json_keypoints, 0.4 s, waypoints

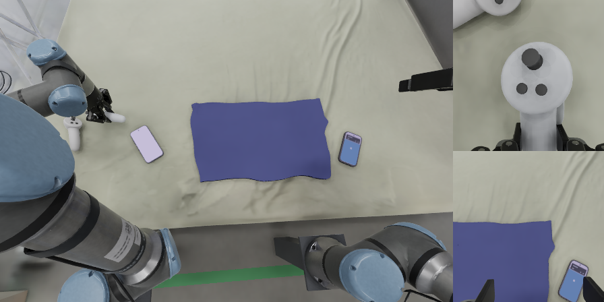R 374 -382 452, 51 3 -86, 4 -100 -1, 87. L 561 448 61, 0 1 -100, 98 -19 0, 35. Camera 137 28 756, 35 -5 -94, -5 -100 4
{"right": {"points": [311.9, -385.6, 554.7, 371.4, -328.2, 452.5, 375.6, -435.6, 451.2]}, "left": {"points": [561.0, 447.2, 180.5, 587.8, 442.6, 60.4, 533.4, 453.4, 60.7]}}

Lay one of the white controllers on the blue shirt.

{"left": {"points": [560.7, 443.5, 216.2, 570.1, 442.3, 96.2, 550.5, 446.3, 96.3]}}
